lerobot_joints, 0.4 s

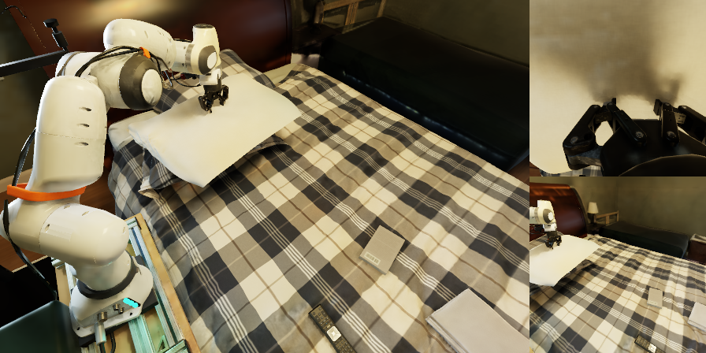R joints 42 41 -1 -78 1 120 116, 547 489 312, -1 3 -100, 97 24 0, 63. Camera 185 -454 997, 36 56 -75, 84 -55 0
{"j1.pos": 42.5, "j2.pos": 41.5, "j3.pos": -1.2, "j4.pos": -78.1, "j5.pos": 1.5, "j6.pos": 119.7, "j7.pos": 116.1, "grip.pos": 72}

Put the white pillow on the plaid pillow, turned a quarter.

{"j1.pos": 48.6, "j2.pos": 49.6, "j3.pos": -1.4, "j4.pos": -65.3, "j5.pos": 0.0, "j6.pos": 113.9, "j7.pos": 134.7, "grip.pos": 27}
